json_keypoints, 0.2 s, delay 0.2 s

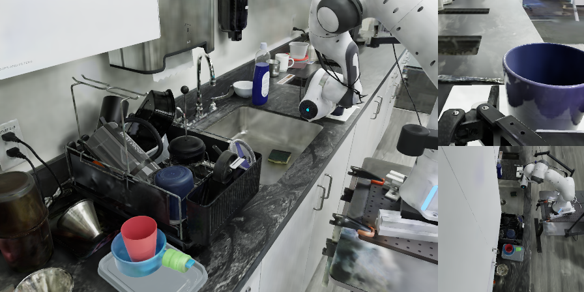R 341 -569 219, -15 -97 -19, -99 15 0, 78. Camera 159 918 776, 39 -78 -49, -89 -45 1
{"arm": {"points": [359.0, -452.1, 241.8, 390.0, -576.0, 219.2, 292.9, -561.3, 219.0]}}

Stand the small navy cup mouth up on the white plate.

{"arm": {"points": [376.5, -452.6, 232.1, 417.0, -575.2, 212.1, 313.9, -565.6, 212.1]}}
